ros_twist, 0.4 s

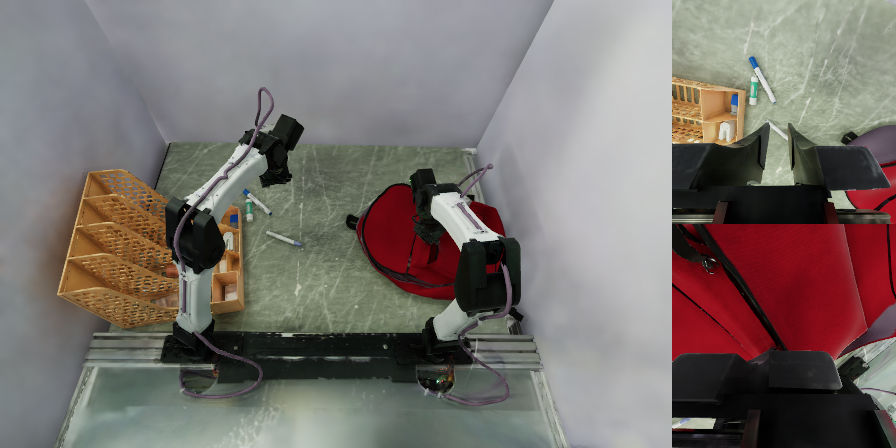R 288 -317 96, 16 -42 -89, -74 -65 17, 0. L 431 140 175, 51 23 -83, 34 -94 -5, 28. Camera -185 -18 960, 52 -2 -85, 0 -100 3

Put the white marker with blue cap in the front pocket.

right_twist: {linear: {x: 0.001, y: 0.001, z: 0.000}, angular: {x: 0.00, y: -0.01, z: 0.00}}
right_gripper: {position: 0.000}
left_twist: {linear: {x: 0.013, y: 0.044, z: -0.171}, angular: {x: 0.02, y: -0.14, z: 0.70}}
left_gripper: {position: 0.029}
